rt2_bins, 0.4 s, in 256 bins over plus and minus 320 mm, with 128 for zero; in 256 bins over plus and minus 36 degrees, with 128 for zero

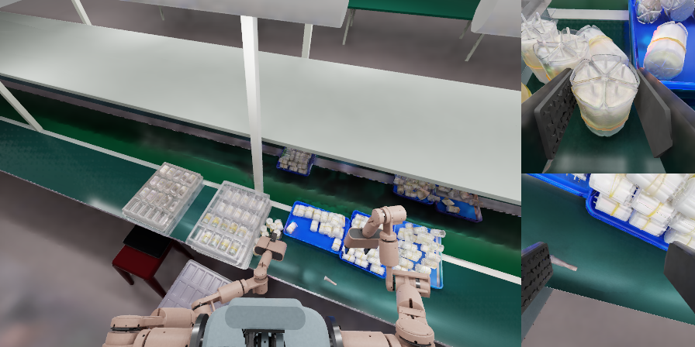R 417 -422 187, -1 -1 -100, -1 -100 1, 82. L 570 -55 48, 83 -26 -50, -30 -95 0, 40. Camera -53 -9 1343, 63 3 -77, 2 -100 -3

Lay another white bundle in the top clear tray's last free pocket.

0 128 128 128 128 128 128 0 126 129 142 131 137 128 162
